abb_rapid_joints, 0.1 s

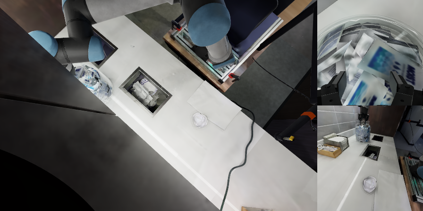R joints -210 -59 63 -111 -92 4, 735 -279 229, 23 -16 -96, -57 -82 0, 56. Camera 587 142 856, -8 -9 -99, -71 70 0
MoveAbsJ [-210.1,-58.9,63.1,-110.6,-91.6,4.4], vmax, fine, tool0;
g_MoveTo 56.0;

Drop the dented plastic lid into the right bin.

MoveAbsJ [-209.7,-65.7,70.0,-118.4,-92.3,4.7], vmax, fine, tool0;
g_MoveTo 55.9;
